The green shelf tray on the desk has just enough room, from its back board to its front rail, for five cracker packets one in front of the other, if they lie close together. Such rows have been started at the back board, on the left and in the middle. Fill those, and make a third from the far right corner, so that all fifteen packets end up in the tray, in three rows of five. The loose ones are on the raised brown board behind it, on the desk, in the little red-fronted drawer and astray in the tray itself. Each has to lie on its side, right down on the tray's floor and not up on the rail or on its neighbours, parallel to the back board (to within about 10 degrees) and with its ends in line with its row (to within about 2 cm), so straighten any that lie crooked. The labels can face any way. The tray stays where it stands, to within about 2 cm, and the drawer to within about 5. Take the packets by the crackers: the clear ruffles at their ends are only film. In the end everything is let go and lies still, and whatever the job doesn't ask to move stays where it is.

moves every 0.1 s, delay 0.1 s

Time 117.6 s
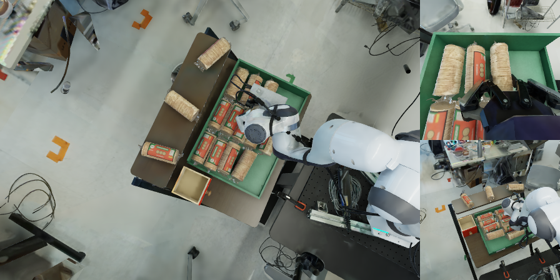C582 R559797332524582551591499459053e615661253

R485501495
R490502493
R494501491
R496501490
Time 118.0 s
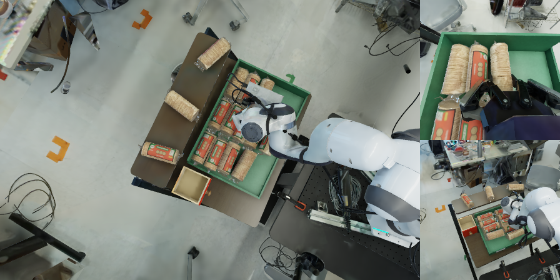C582 R556797333523582552592500460053e614662254

R497500489
R497500489
R497500489
R497500489
R499500490
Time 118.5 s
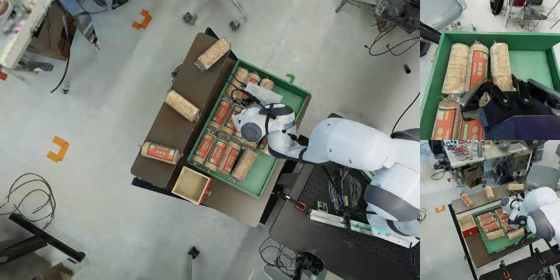C582 R555797333523583552592499460053e614663254

R500500492
R501500493
R502500494
R502500494
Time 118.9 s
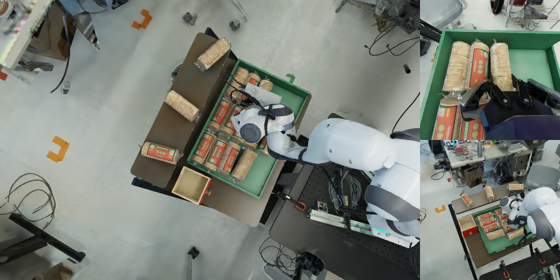C582 R554797332523583551592499460053e614663254

R502500495
R503500496
R504500498
R504500499
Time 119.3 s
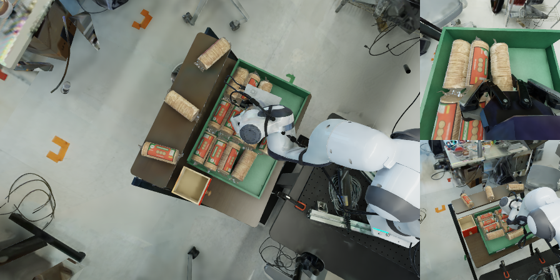C582 R554797331522583551592499461053e614662254

R504500500
R503500501
R503500502
R502500502
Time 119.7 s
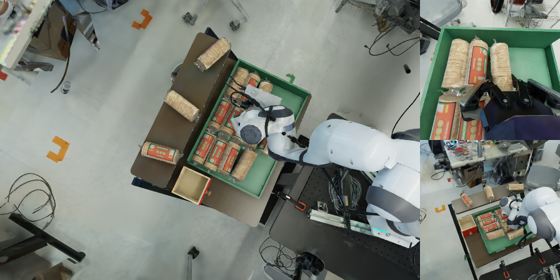C582 R554797330523583551592499461053e614662254

R501500502
R501500503
R500500503
R500500503
R501499502501500500514
R503499501501500500509
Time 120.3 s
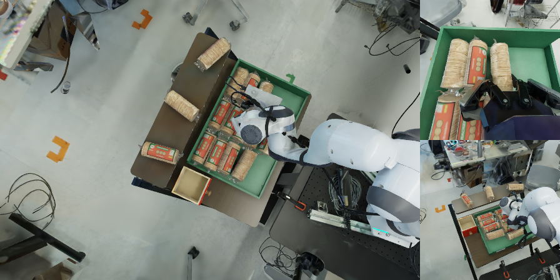C582 R555797330523583550592499461053e614662254

R503490501501500500509
R501480501
R491461498501502503500
R485446494501504505500
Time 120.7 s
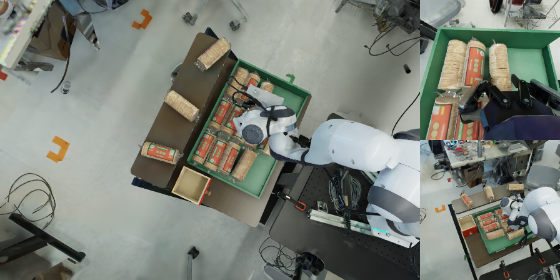C582 R556796330523583550592499460062e615660254

R468445482499510511516
R455451469497516516516
R443461458495522520513
R437469454494525522500
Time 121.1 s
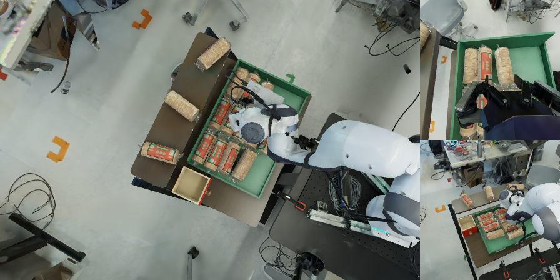C582 R547782326516586548587510453076e619654251

R432473454493527522500
R429474456493528521500
R427475457492528521500
R425475457491529520500
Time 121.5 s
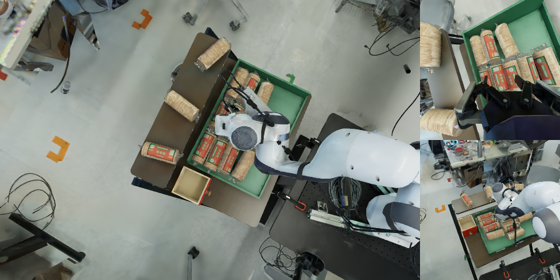C582 R531775314506591540571524434078e619652248

R424477457489529519500
R423480458488529519500
R422482458487529518500
R421484458486529518500
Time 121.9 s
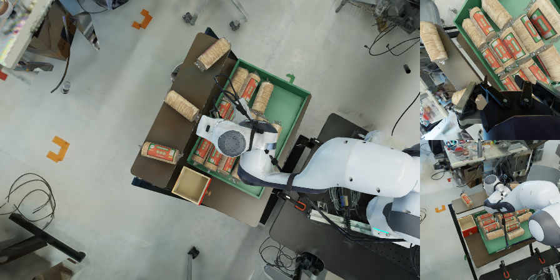C582 R510764300493595530540530413078e616653245

R420484457485529517500
R419484456484529516500
R420484456483529515500
R421484456483528514500
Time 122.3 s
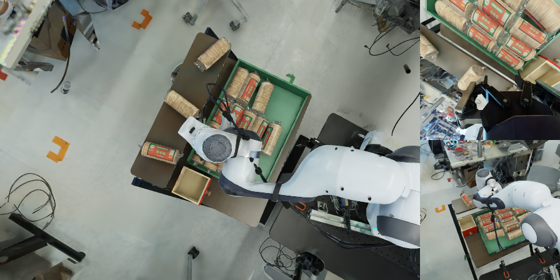C582 R490758287481596520508522403078e611659243

R428487460484525512500
R434490464485522510500
R448503472488516507500
R460514479490511505500
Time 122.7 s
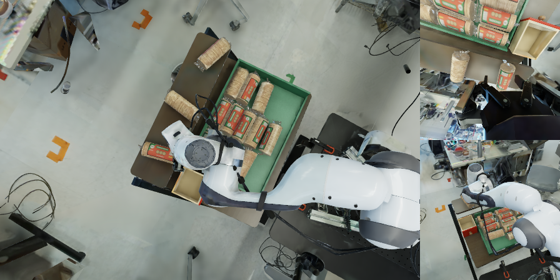C582 R473752277473595512482508402078e605668241

R473521486493506503500
R482523489495503501500
R487516491496501500500
R488508491497501501500
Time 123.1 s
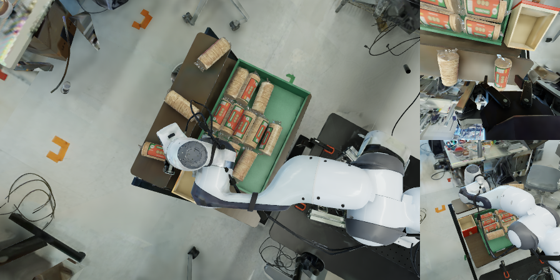C582 R467757274471595510475502403078e601675241

R489503490497500501500
R489501490
R490501490
R490502490
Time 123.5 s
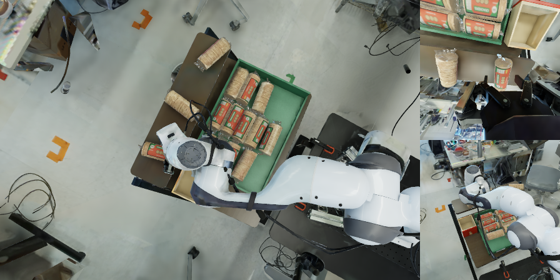C582 R467757274470595510474502403078e600677241

R492502491
R493499494
R495496498
R497494501
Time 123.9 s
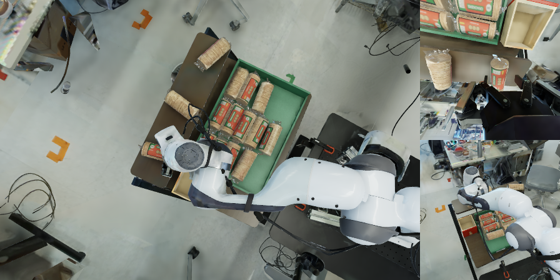C582 R465759272470595507474499403078e599679240

R499495503
R501497502
R502500502
R502501502
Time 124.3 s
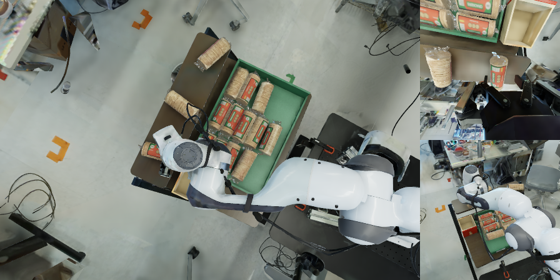C582 R464758272470595507474499403078e599680240

R502501501
R502501502
R502501501
R502501501
hold
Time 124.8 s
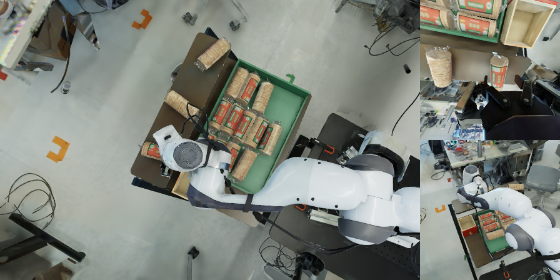C582 R464758272470595507475500403078e599680240

hold
hold
hold
hold
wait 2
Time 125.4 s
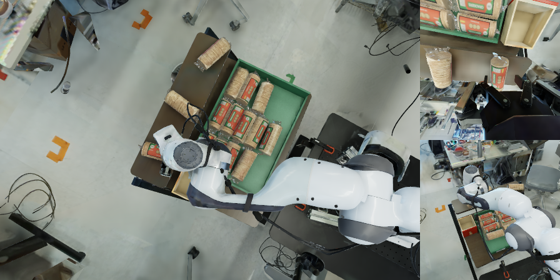C582 R464758272470595507475500403078e599680240

R500498500
R500498500
R501507500
R501517500
R501527500
R500535500
R498533500
R496530501
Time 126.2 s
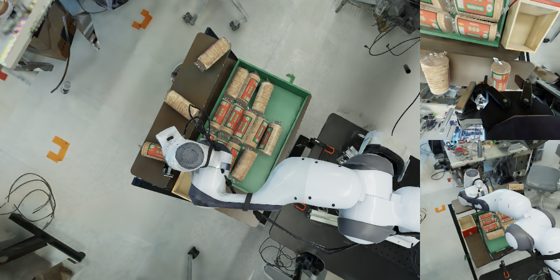C582 R466765272471596507475499403078e599681241

R495519501
R494510501
R494504501
R494502501
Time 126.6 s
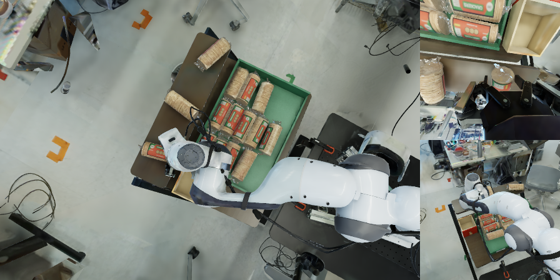C582 R466771272472596507475499403078e598683241

R494502501
R494502501
R495502501501500501460
R495502501501500501460
R496502501501500501460
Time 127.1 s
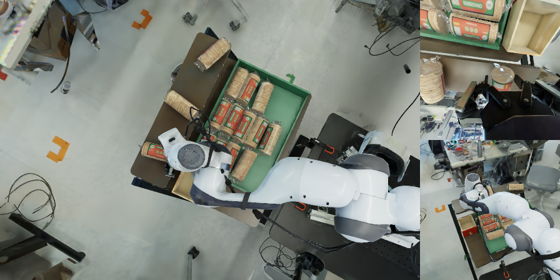C582 R466771272471595507475499403075e598683241

R496501501501500501460
R497501500500500500460
R498501500500500500460
R502492499500500500460
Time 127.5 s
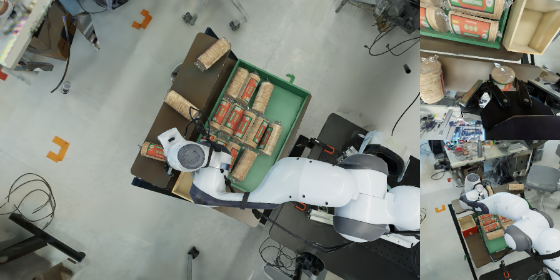C582 R465771272470595507475499403054e598684241

R507482498500500499460
R519469495500498499490
R530455493500496498490
R552461490500488496490
